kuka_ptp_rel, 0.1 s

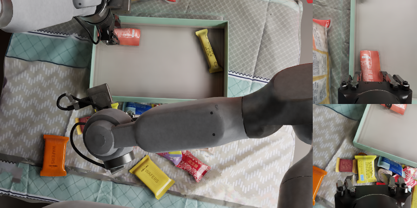R joints 2 81 -84 98 126 -10 66, 310 106 74, 23 12 -97, 46 -89 0, 66. L joints -21 -74 113 -57 -67 12 28, 557 134 29, 9 -19 -98, -99 -11 -7, 42. Camera 120 -30 1170, 22 3 -97, 14 -99 0

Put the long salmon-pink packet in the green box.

R: GRIP(65.8)
L: PTP_REL {A1 0.09, A2 -0.04, A3 -0.04, A4 0.11, A5 0.02, A6 -0.01, A7 0.01}
L: GRIP(39.5)
